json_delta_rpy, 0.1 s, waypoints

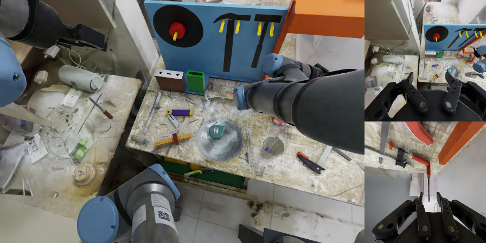R 622 -380 579, 19 -85 -50, 98 22 0, 41. L 370 327 968, 47 1 -89, 2 -100 -1, 88. Camera 97 -13 1296, 35 22 -91, 23 -96 -14

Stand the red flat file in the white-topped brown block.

{"right": {"position": {"x": 4.4, "y": -23.4, "z": -11.1}, "rotation": {"roll": 4.7, "pitch": 1.1, "yaw": 7.9}, "grip": 0.45}}
